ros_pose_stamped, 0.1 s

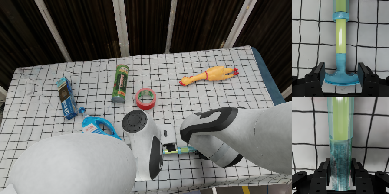R 320 -211 39, 0 21 -98, -100 -2 0, 26. L 316 -48 77, 0 -25 -97, -100 -1 0, 46. Camera 120 20 851, 50 -4 -87, -8 -100 0
right_pose: {position: {x: 0.3196, y: -0.2114, z: 0.0391}, orientation: {x: -0.709, y: 0.697, z: 0.073, w: 0.075}}
right_gripper: {position: 0.0265}
left_pose: {position: {x: 0.3158, y: -0.0476, z: 0.0768}, orientation: {x: 0.706, y: -0.697, z: 0.090, w: 0.090}}
left_gripper: {position: 0.0460}

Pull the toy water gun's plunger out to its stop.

right_pose: {position: {x: 0.3196, y: -0.2114, z: 0.0390}, orientation: {x: -0.709, y: 0.697, z: 0.074, w: 0.075}}
right_gripper: {position: 0.0000}
left_pose: {position: {x: 0.3166, y: -0.0544, z: 0.0619}, orientation: {x: 0.706, y: -0.696, z: 0.091, w: 0.089}}
